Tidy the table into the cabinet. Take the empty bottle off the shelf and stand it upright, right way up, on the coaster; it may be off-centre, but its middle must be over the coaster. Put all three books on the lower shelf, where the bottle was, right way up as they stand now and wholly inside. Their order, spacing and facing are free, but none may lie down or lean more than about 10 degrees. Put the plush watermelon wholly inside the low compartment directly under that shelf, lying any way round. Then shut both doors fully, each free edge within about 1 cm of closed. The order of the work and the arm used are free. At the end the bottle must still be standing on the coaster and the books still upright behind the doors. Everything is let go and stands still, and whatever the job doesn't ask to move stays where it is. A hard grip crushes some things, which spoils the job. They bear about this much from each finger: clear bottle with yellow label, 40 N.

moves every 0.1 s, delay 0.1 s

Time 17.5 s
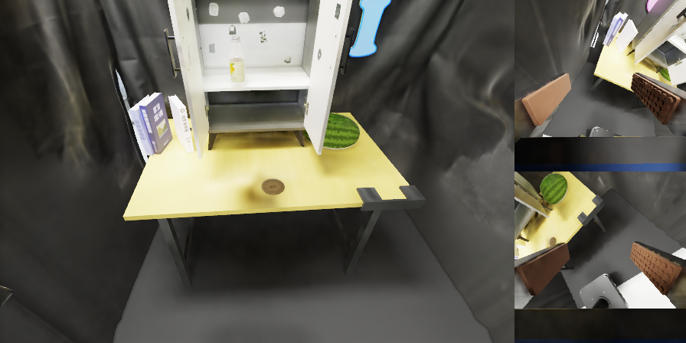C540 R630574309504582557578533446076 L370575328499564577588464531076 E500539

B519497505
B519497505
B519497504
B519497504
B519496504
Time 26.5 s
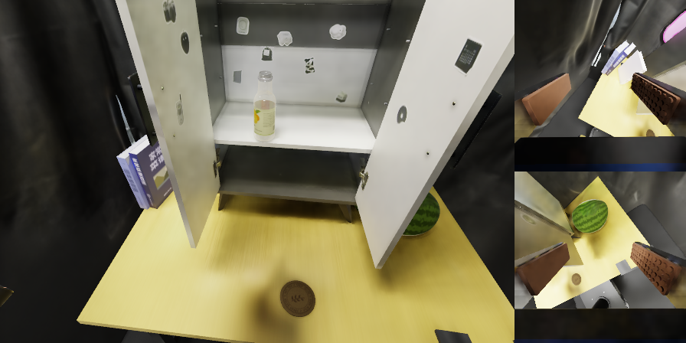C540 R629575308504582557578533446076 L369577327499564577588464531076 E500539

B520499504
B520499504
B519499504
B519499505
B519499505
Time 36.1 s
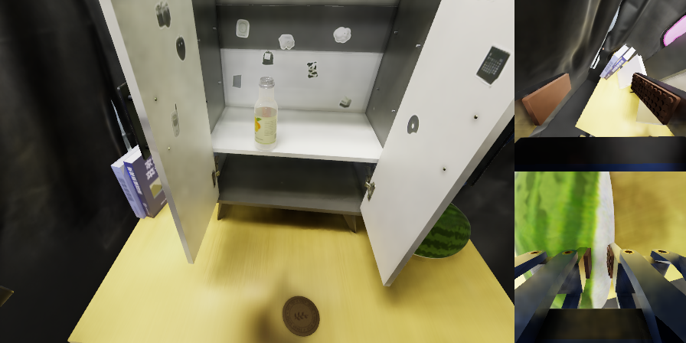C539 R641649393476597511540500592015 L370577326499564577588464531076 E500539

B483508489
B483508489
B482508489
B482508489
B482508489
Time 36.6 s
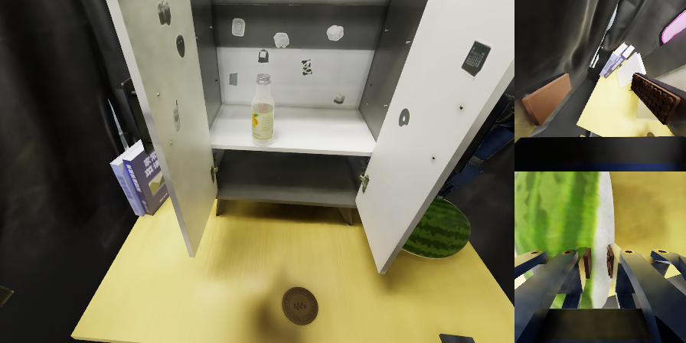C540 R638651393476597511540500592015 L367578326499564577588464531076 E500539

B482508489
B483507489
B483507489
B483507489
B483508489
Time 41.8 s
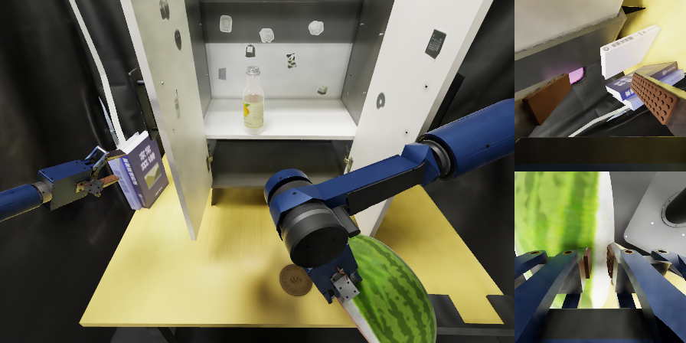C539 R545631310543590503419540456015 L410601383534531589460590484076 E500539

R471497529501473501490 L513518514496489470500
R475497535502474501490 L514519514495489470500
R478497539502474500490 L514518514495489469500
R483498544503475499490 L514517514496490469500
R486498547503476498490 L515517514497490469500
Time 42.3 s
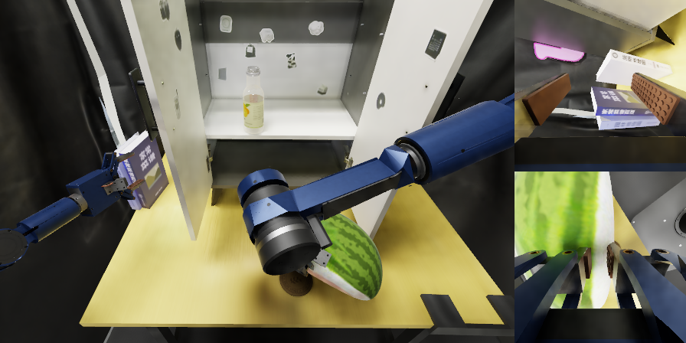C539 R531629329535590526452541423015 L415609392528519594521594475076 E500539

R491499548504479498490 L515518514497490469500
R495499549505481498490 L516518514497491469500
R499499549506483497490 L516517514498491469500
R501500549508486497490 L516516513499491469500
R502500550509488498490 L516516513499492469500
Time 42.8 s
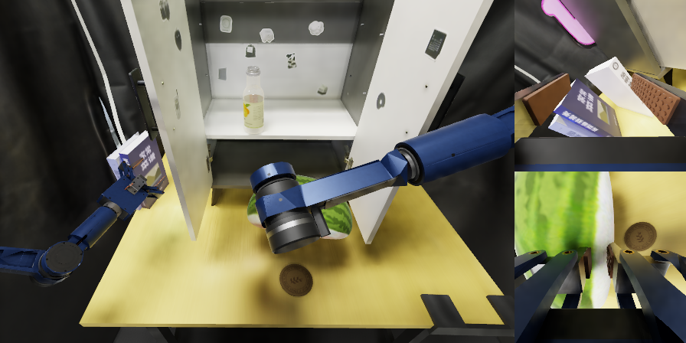C539 R527628355525585547486551415015 L422617400518509598575563481076 E500539

R503500550510489498490 L516516514500492469500
R504499549511491498490 L516515514501492469500
R504499549511492499490 L516515513501493469500
R505500546509495500490 L513512509501494476500
R505501542507498500490 L510509507501496483500
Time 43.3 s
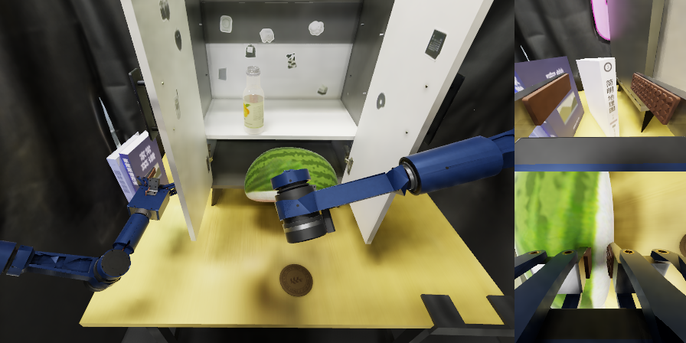C539 R528627382517573566503567426015 L428625407505502600599511494076 E500539

R503502538503499500490 L506505503501498492500
R502502534 L502501500
R502501534
R501501534
R501501533
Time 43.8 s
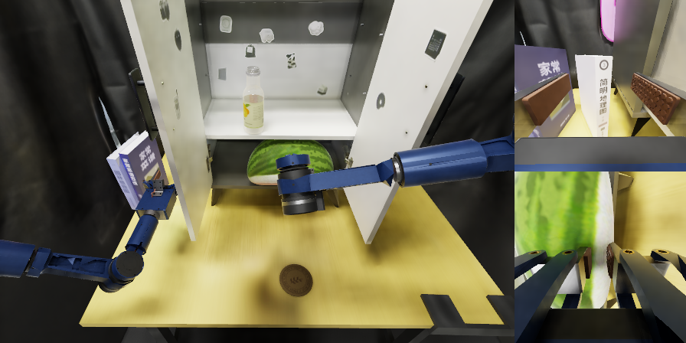C539 R530628402516571569504569428015 L430627408503500600600500497076 E500539

R501501533
R501502531
R501503531
R500508521
R500512511
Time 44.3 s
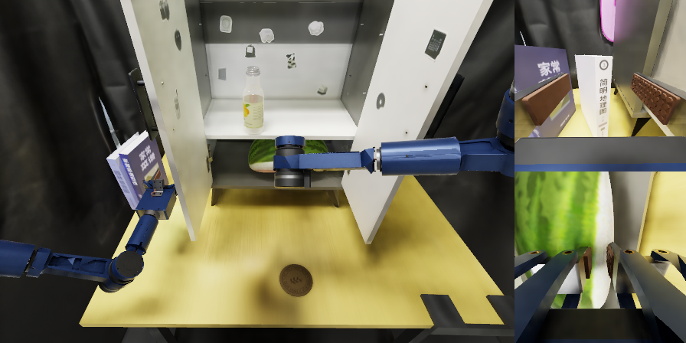C539 R530629419516570569504570428015 L430627408503500600600500497076 E500539

R500508504
R500503501
hold
hold
R500500500500500500519
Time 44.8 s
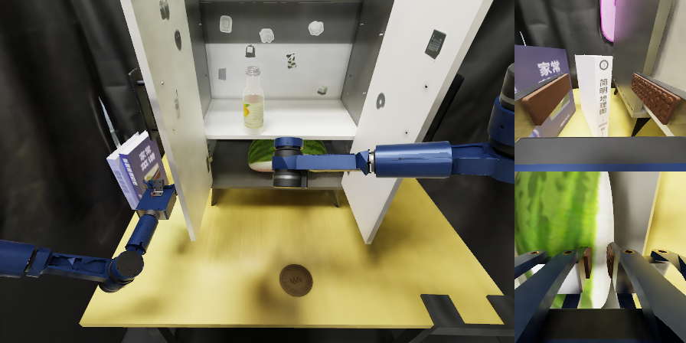C539 R530631421516570570504570429015 L430627408503500600600500497076 E500539

R500501499500500500519
R500500500500500500517
hold
hold
hold
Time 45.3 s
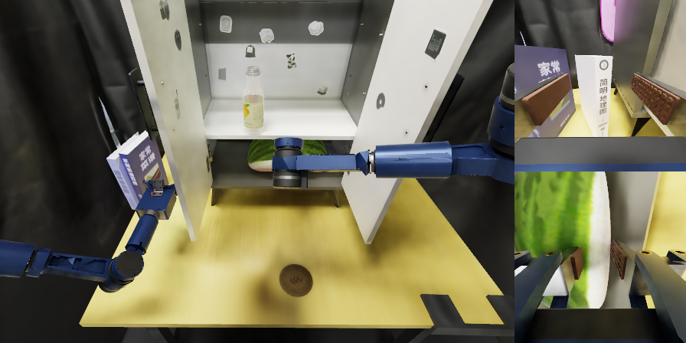C539 R530631421516570569504570429032 L430627408503500600600500497076 E500539

hold
R498492486
R496483473
R495482464
R496485457
R496489464499500501500
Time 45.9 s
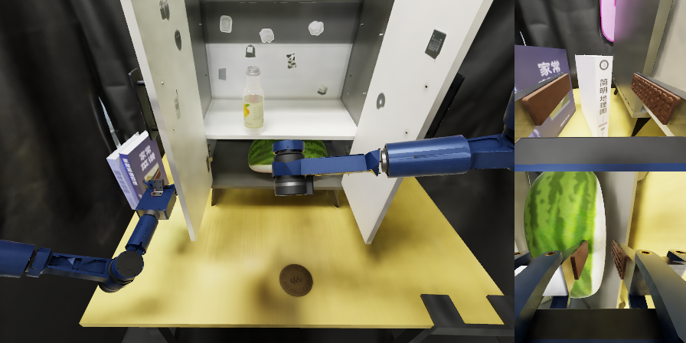C539 R529626408516570569504570428032 L430627408503500600600500497076 E500539

R494491472498500503500
R485484474494500514500
R476477472489500523500
R475472478487502526500
R473470480485503529500
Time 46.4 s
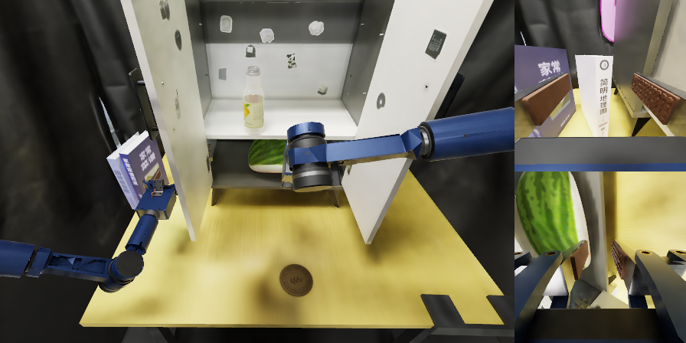C539 R520618391497581559487558420032 L430627408503500600600500497076 E500539

R474470482485504529500
R474471483484506528500
R474472484483507527509
R474472486483508527509
R475474487482510527511
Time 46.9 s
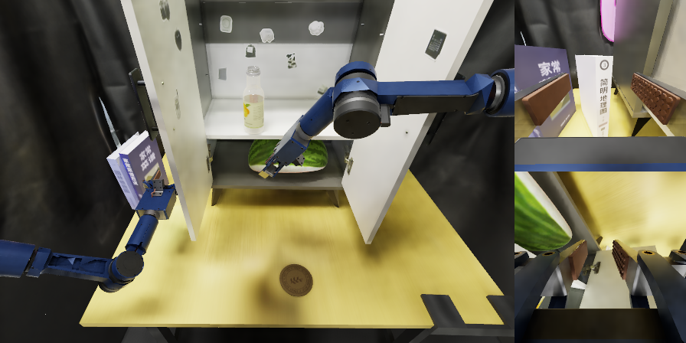C539 R504603381456583536457516411036 L430627408503500600600500497076 E500539

R475476487481510526507
R476477489481510525510
R477478490481511524507
R478481493482513524510
R479484495482514524508
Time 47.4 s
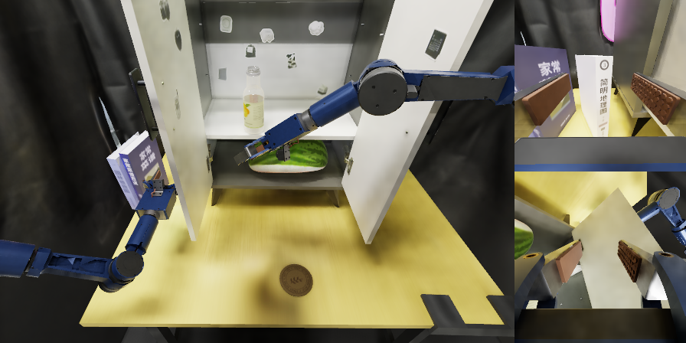C539 R489590374425563522446462425049 L430627408503500600600500497076 E500539

R482487498482513524511
R485488502482513524508
R490490506481514524510
R493492510481514524507
R497493514481513523510
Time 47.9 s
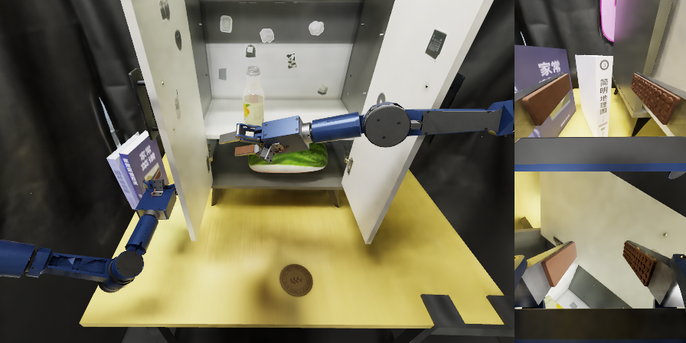C539 R481581376409531528460418460062 L430627408503500600600500497076 E500539

R500493516480512523508
R504493518481511523506
R506494520481511523500
R507493521479512523500
R508493519478513521500
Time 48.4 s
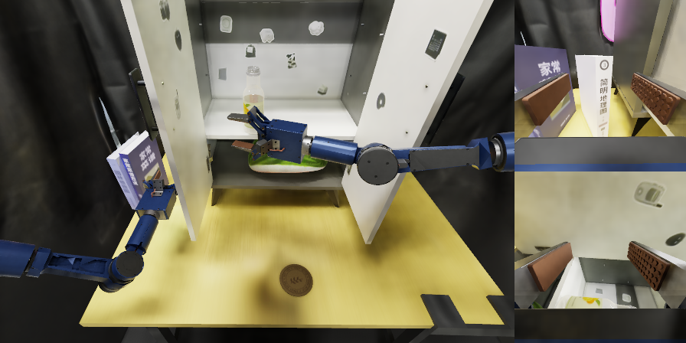C539 R482576386410502543498400501070 L430627408503500600600500497076 E500539

R509491519478514520500
R508490519479514520500
R508488518479515520500
R509489516479516520500
R509487515479516520500
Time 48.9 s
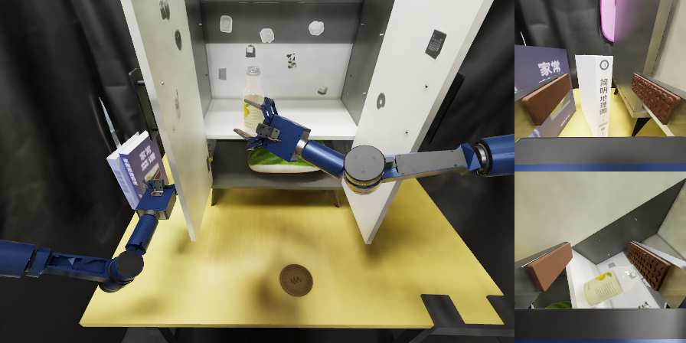C539 R488570398428492569541415534070 L430627408503500600600500497076 E500539

R508486515480516520500
R508484515481517520500
R508485513481517520500
R509484512482517521500
R509485512483517521500
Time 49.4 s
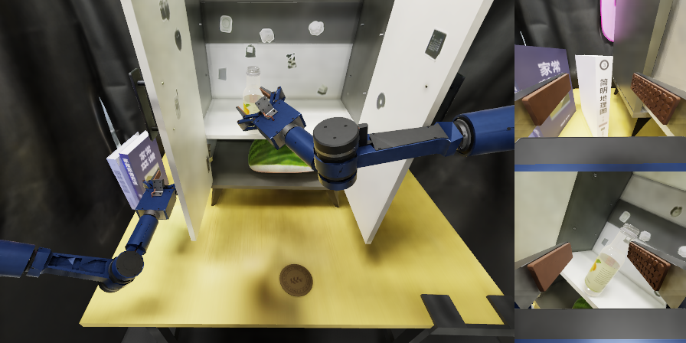C539 R495564406457500590581455539070 L430627408503500600600500497076 E500539

R509483512485517521500
R509483511486518522500
R507487508490514518500
R503490504493510513500
R502496502496505506500
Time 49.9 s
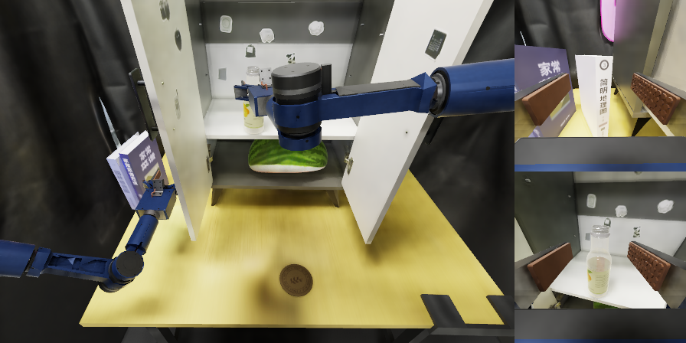C539 R500556412483513598598497517070 L430627408503500600600500497076 E500539

R499497500
hold
hold
R506516496501501500500
R511531493501502500500
R516547490500503499500
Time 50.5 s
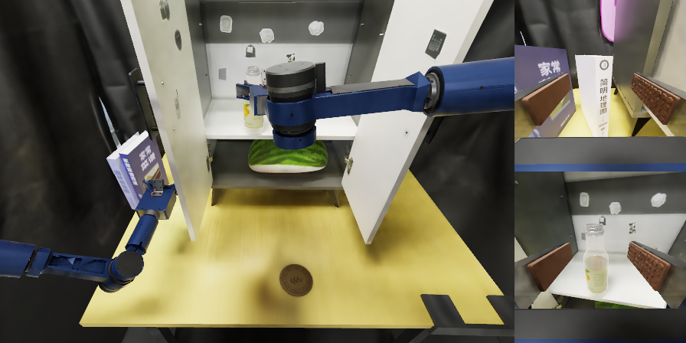C539 R502559412487513598599500513070 L430627408503500600600500497076 E500539

R520556488501504499500
R521560487501504499474
R521560487500504500474
R522560487500503500460
R522561487500503500473
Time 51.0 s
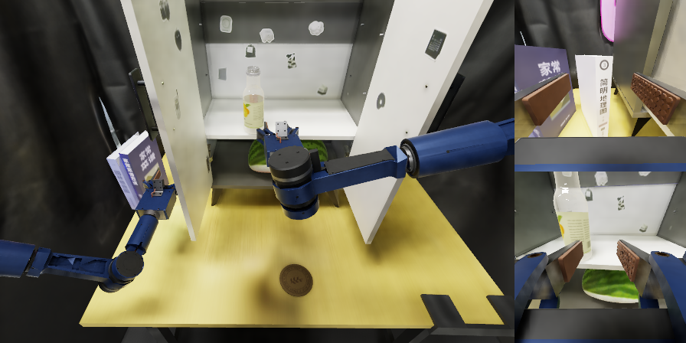C539 R513587406494511599600499506040 L430627408503500600600500497076 E500539

R522560489500504500466
R523559490500504500480
R524560493500504500493
R524560497500504500500
R518545505
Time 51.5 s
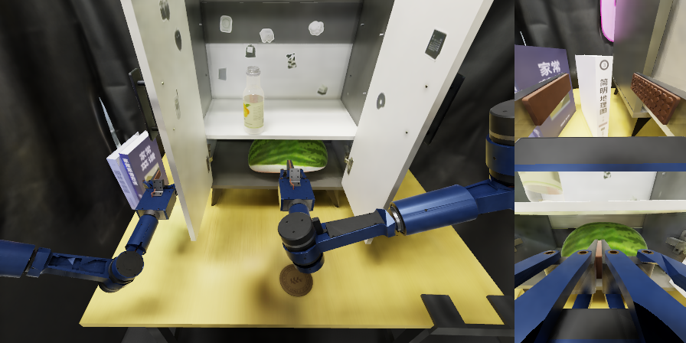C539 R526617401501509600600500499000 L430627408503500600600500497076 E500539

R512530512500501500500
R507514524
R503505531
R501498529
R501499522
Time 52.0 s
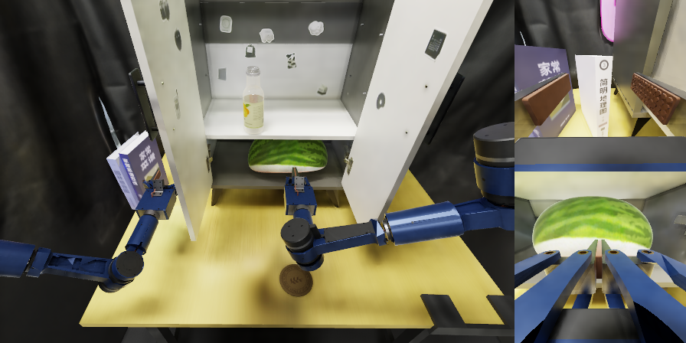C539 R531629412503509600600500497000 L430627408503500600600500497076 E500539

R500499519
R501499519
R501500519
R500500518
R500499517
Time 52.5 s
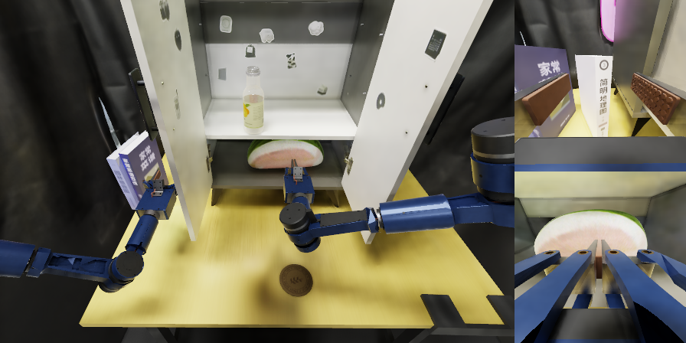C539 R531628422503509600600500497000 L430627408503500600600500497076 E500539

R500499517
R500500510
R500500503
hold
hold
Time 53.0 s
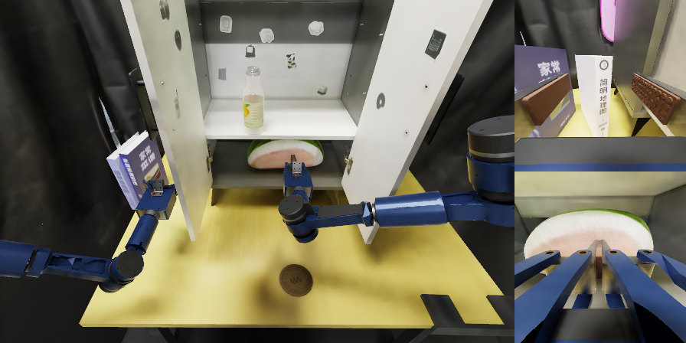C539 R531628428503509600600500497000 L430627408503500600600500497076 E500539

hold
R500500484
R499500468
R499501457
R499501449
R498500459
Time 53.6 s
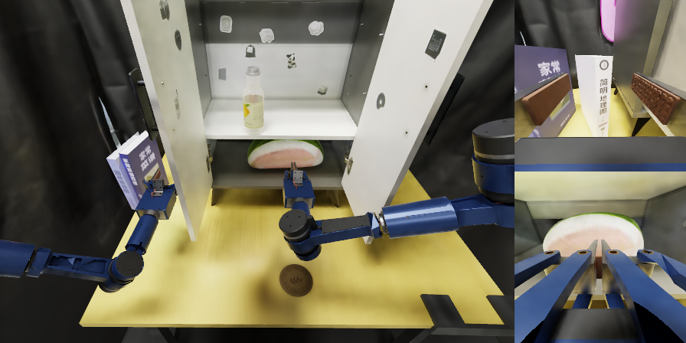C539 R530627413503509600600500497000 L430627408503500600600500497076 E500539

R498499472
R492483482499500500514
R485468487499499500507
R479452497500497500535
R477446504499496500529
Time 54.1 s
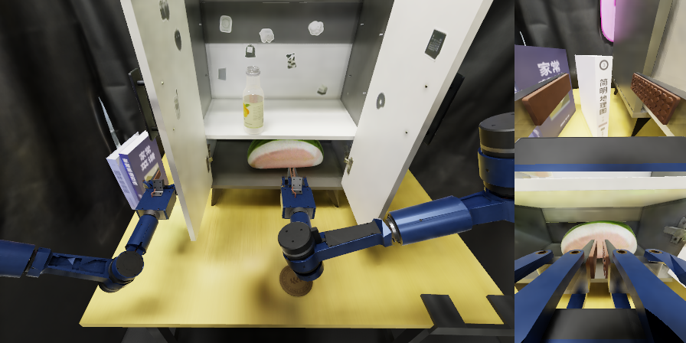C539 R526619401502511599600500498011 L430627408503500600600500497076 E500539

R477441508500496500540
R477441510500496500531
R478442511500496500531
R479443512500496500518
R479442512500497500508
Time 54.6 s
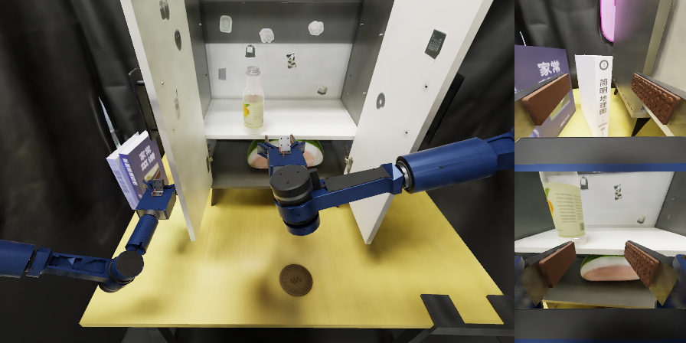C539 R514590405494513599600499506066 L430627408503500600600500497076 E500539

R479441512500497501500
R479445512499496501500
R480444512500496500500
R485455509500498501500
R490466507500498501500
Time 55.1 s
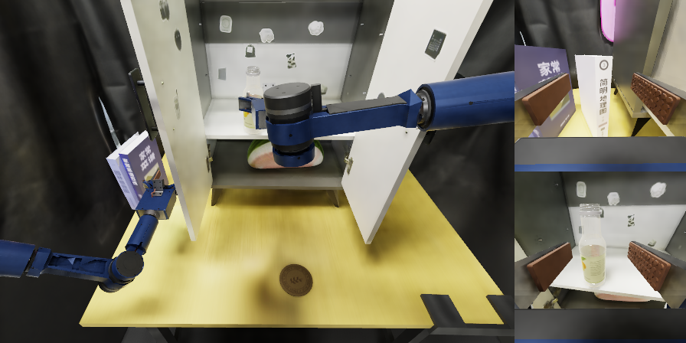C539 R502562411488514598599500512070 L430627408503500600600500497076 E500539

R495483503
R499496501
hold
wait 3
R496503514
R491505528
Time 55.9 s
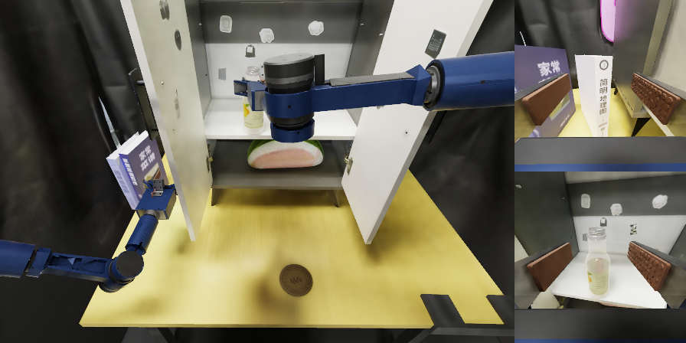C539 R500555414486514598599501514070 L430627408503500600600500497076 E500539

R492507533
R494506533
R496505527
R497505521
R499502511499501500495
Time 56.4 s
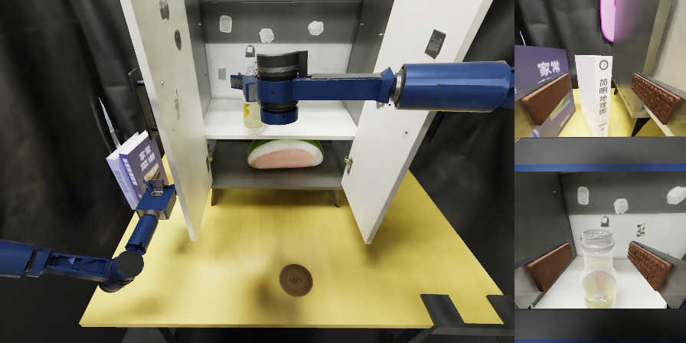C539 R497557429486514598599501514070 L430627408503500600600500497076 E500539

R500502502499500500495
R499500499500500500495
R500500500500500500490
R499500500500500500490
R500500500500500500490
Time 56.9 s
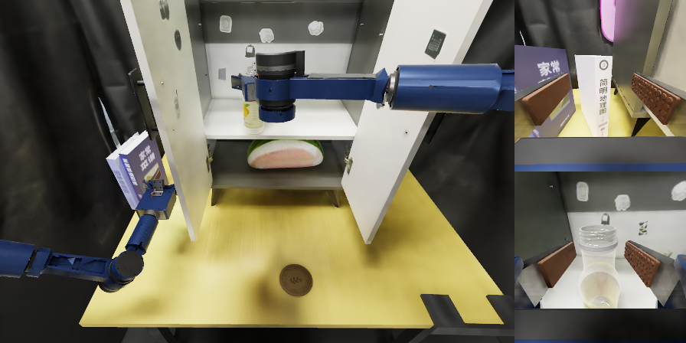C539 R496558431486515598599501514060 L430627408503500600600500497076 E500539

R500500500500500500490
R500501500500500500490
R500501500500500500490
R500500500500500500490
R500500500500500500490
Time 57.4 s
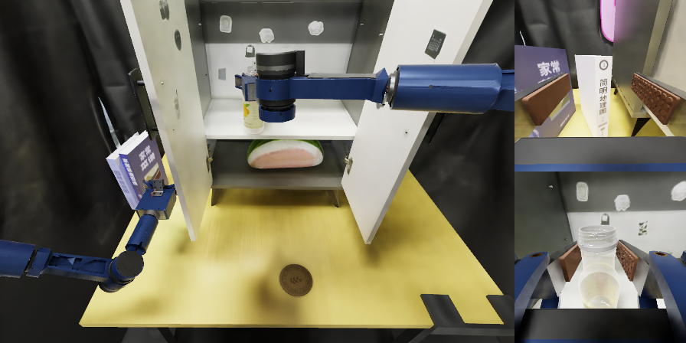C539 R496558431486515598599501514042 L430627408503500600600500497076 E500539

R500500500500500500490
R500500500500500500490
R500500500500500500495
R500500500500500500495
R501493496500500500495
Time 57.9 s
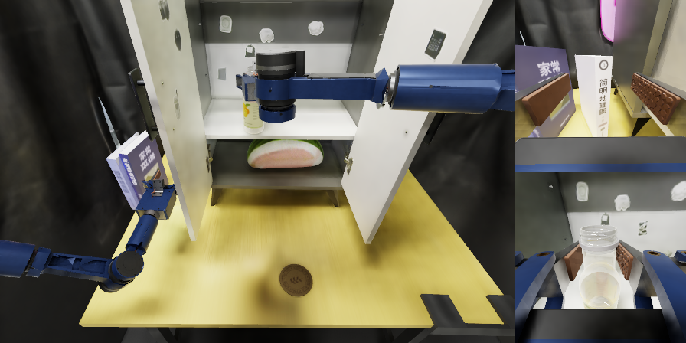C539 R496558431486515598599501514039 L430627408503500600600500497076 E500539

R501484492500500500505
R501488495
R500496499
hold
hold
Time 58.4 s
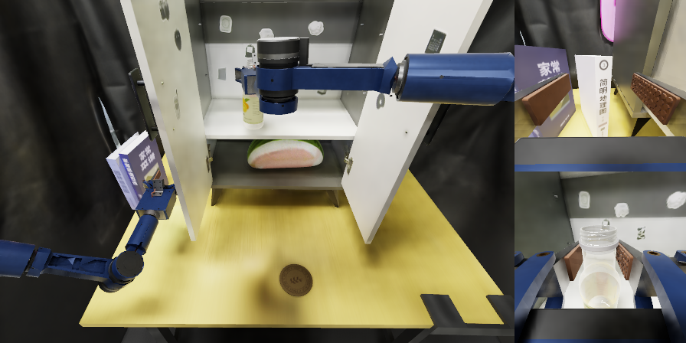C539 R496553429486514598599501514039 L430627408503500600600500497076 E500539

R509496486 L500500515500501500500
R517491472500499500500 L499501530
R525492462 L499499536
R531498456501498500500 L501499535
R533514456 L502498529
R533527460500498500500 L501499521
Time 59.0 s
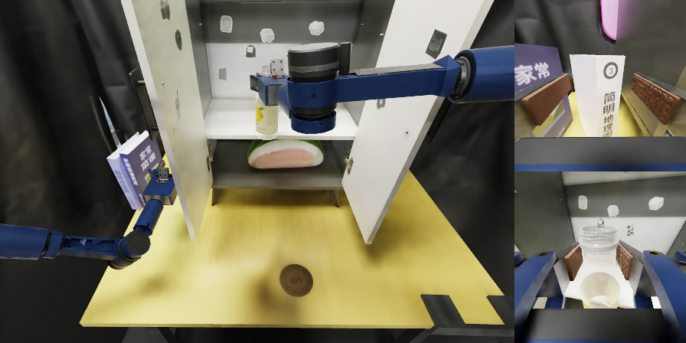C539 R508553410484514598599501516039 L430627424503500600600501497076 E500539

R531538461500497500500 L501499511500500499460
R531542465500497500500 L500499503500500499460
R528545465499497499500 L500500500500500500460
R530546467 L500501500500500500460
R529548468499498500500 L501501500499500499460
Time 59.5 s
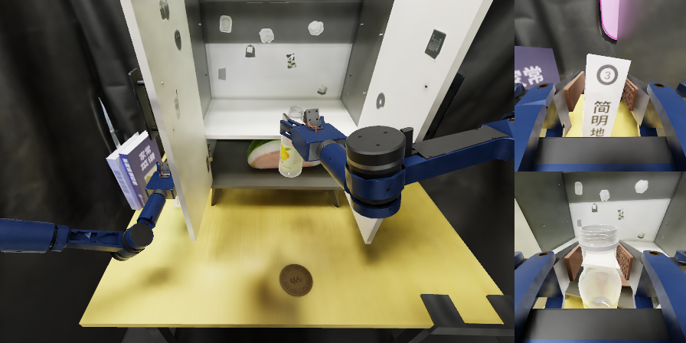C539 R524573390479513597598500521039 L429626428503500600600502497043 E500539

R529549468 L500500500499500499460
R531549468499499500500 L500500500500500499460
R529549467
R531549466
R531549465
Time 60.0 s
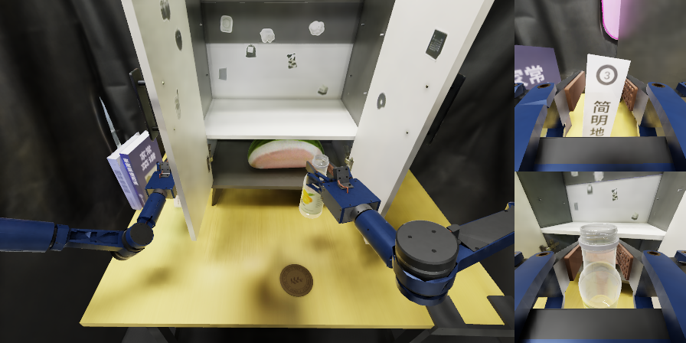C539 R539597373476513596597500524039 L429626428503500600600501497043 E500539

R532546464
R534546462499502499500
R536540462499505499500 L500491496
R539538459499507500500 L500483492
R542528460498511500500 L499488495500500500460
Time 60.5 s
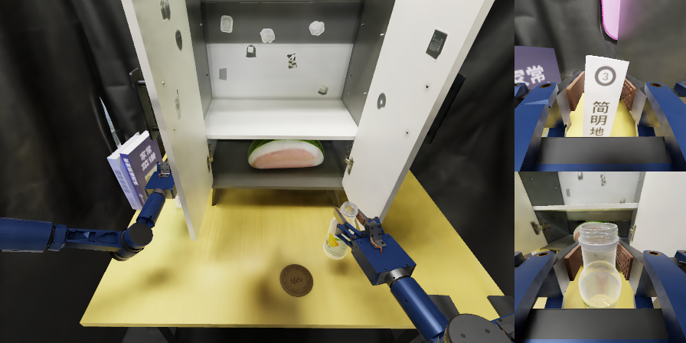C539 R556618354481512597598500519039 L430625427503501600600499497039 E500539

R548522461498515500500 L499496499500500501464
R538513472499513500500 L499499500500500501465
R531509481499511500500 L500499500501500501466
R515503491499505500500 L500500500501500501466
R503502498
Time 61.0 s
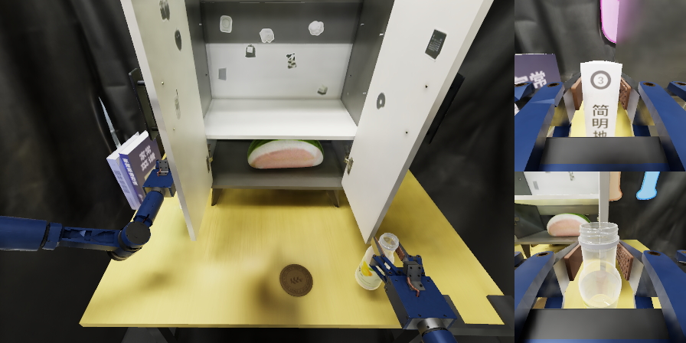C539 R576625339502514599600500498039 L430623426504501600600499496035 E500539

hold
hold
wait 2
L500491494
L499482488
L498478473504502500490
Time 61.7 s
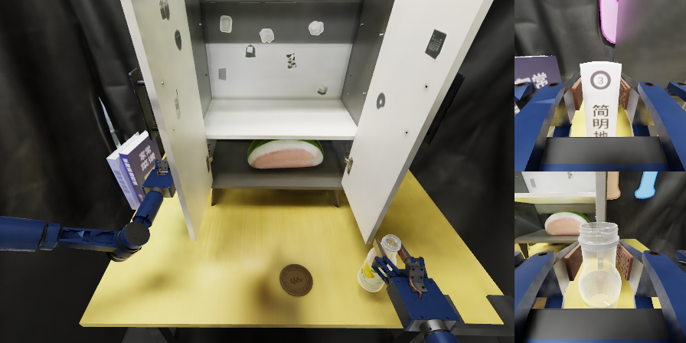C539 R577626339503514599600499497039 L430621424504501600600499496034 E500539

L497478460508503500490
L495484449505503500490
L495489443502504500490
L495492440501505500490
L494495440500505500490
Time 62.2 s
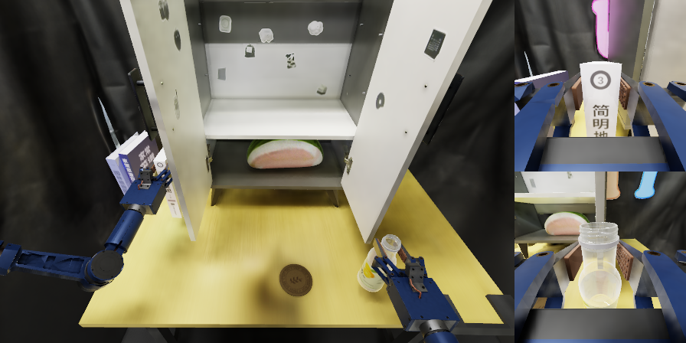C539 R577626339503514599600499497039 L429611399510493599599499490034 E500539

L495496439500505500490
L495496439500505500490
L496497439499505500490
L496497439499505501490
L497496439499505501490
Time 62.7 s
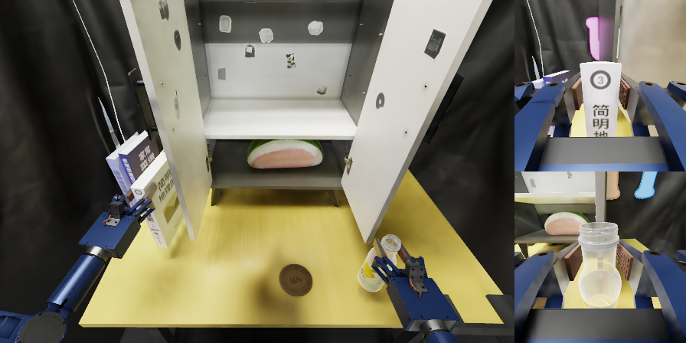C539 R577626339503514599600499497039 L427607366520492598598499480034 E500539

L498495439500505500490
L500495439500506500490
L502495439499506500490
L508493440499507500490
L513492442499508500490
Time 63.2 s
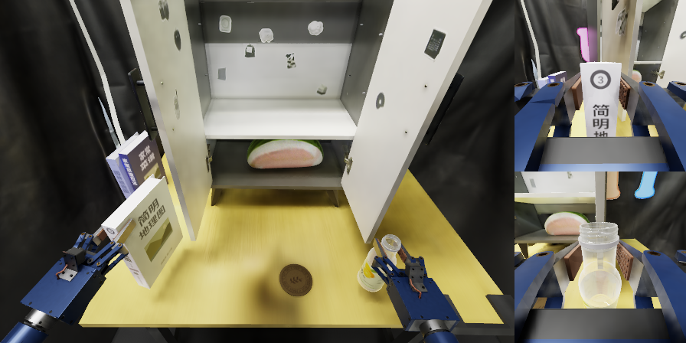C539 R577626339503514599600499497039 L428603334531492595595499469034 E500539

L524490455499508500490
L534490467500508500490
L540487487500507499490
L544486503500506500490
L543484522500504499490
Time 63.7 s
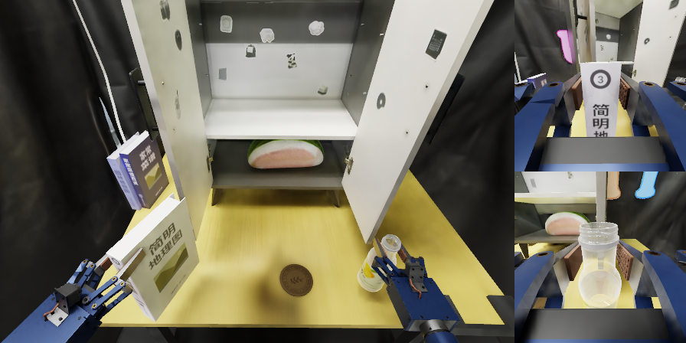C539 R577626339503514599600499498039 L445598317544494589590500456034 E500539

L542482537500503498490
L539478543
L537477546502500499490
L536474546502498499490
L535471545
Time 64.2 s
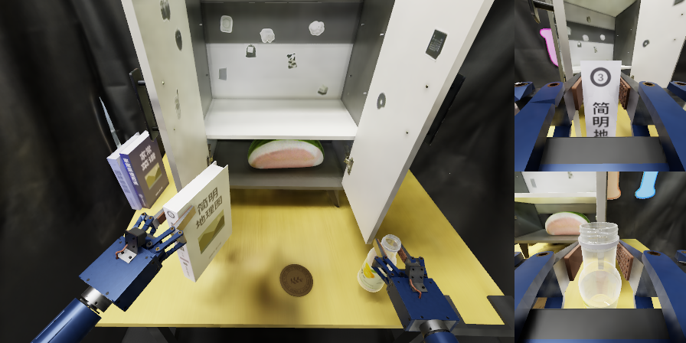C539 R577626339503514599600499497039 L465590338546494589589500454034 E500539

L535464541501498499490
L533460537501495499490
L534455532501494499490
L533451529501494500490
L531451526501494500490
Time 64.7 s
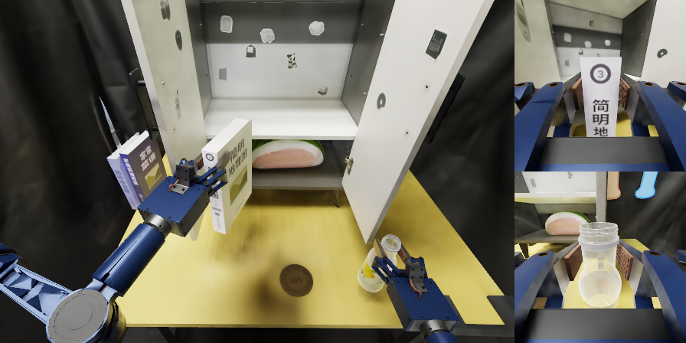C539 R577626339503514599600499497039 L481572360537494593593500463034 E500539

L531448525501493499490
L531448527502491499490
L530448528502491500490
L529455531501491500490
L528457537501490499490
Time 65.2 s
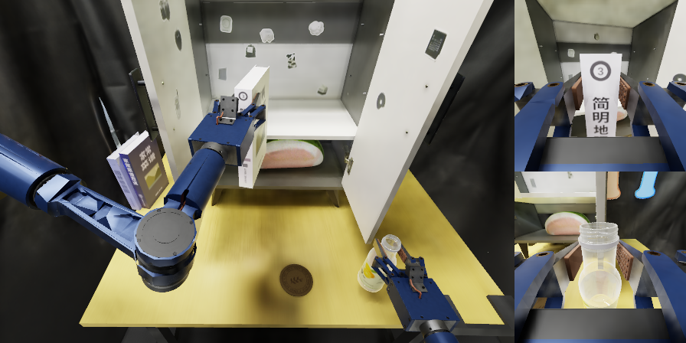C539 R577626339503514599600499497039 L496547376522494597598500478034 E500539

L526470544501490499490
L524480550501490500490
L520493554500492500490
L516500555500494500490
L508505552500496500490
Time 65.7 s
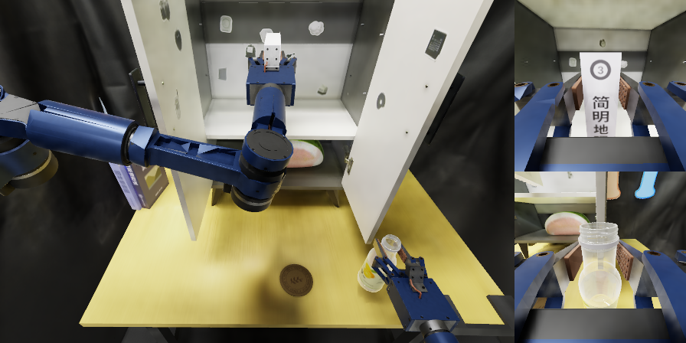C539 R577626339503514599600499497039 L509537402505493600600499495034 E500539

L503506547
L501506548
L500506549
L499509542
L500511534
